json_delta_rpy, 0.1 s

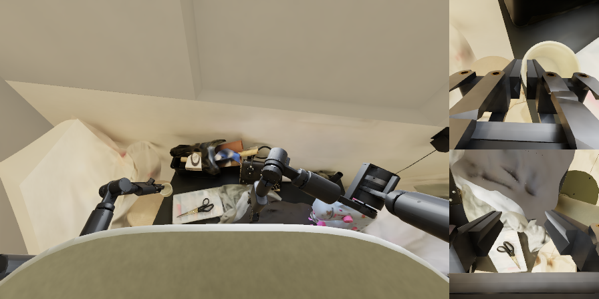R 390 -126 241, 4 6 -100, -100 -1 -4, 55. L 575 393 124, 50 -24 -83, -44 -90 0, 6. Base. Camera 118 1 982, 67 0 -75, 0 -100 0

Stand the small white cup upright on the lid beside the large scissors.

{"left": {"position": {"x": -7.5, "y": -18.7, "z": -8.9}, "rotation": {"roll": 0.1, "pitch": 0.1, "yaw": 0.2}, "grip": 0.00}}
